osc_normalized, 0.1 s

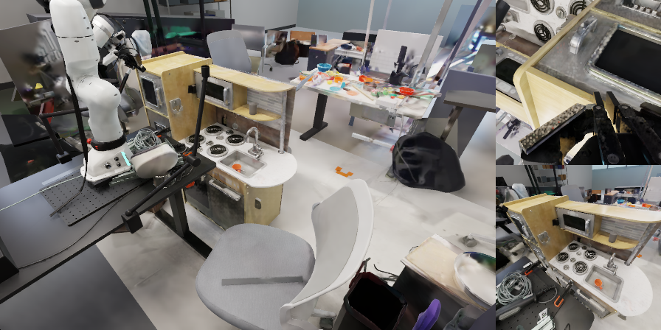R 403 380 451, 55 -29 -78, -17 88 -45, 12. Camera -317 -1081 903, 60 54 -60, 67 -74 1

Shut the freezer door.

[-0.014, 0.007, 0.070, 0.000, 0.000, 0.000, -0.20]
